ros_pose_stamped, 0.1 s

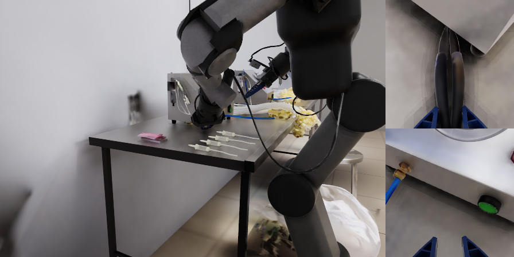R 284 -299 124, 66 35 -67, 47 -89 0, 20. L 365 -45 21, 43 -66 -62, -76 -63 15, 18. Camera -117 952 265, 47 -86 -22, -88 -48 0
right_pose: {position: {x: 0.2842, y: -0.2994, z: 0.1238}, orientation: {x: -0.887, y: -0.218, z: -0.394, w: 0.099}}
right_gripper: {position: 0.0199}
left_pose: {position: {x: 0.3651, y: -0.0446, z: 0.0208}, orientation: {x: 0.828, y: -0.354, z: 0.361, w: 0.243}}
left_gripper: {position: 0.0180}

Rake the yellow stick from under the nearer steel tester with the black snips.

right_pose: {position: {x: 0.2841, y: -0.2994, z: 0.1238}, orientation: {x: -0.887, y: -0.218, z: -0.394, w: 0.099}}
right_gripper: {position: 0.0201}
left_pose: {position: {x: 0.3805, y: -0.0627, z: 0.0210}, orientation: {x: 0.829, y: -0.354, z: 0.359, w: 0.241}}
left_gripper: {position: 0.0000}
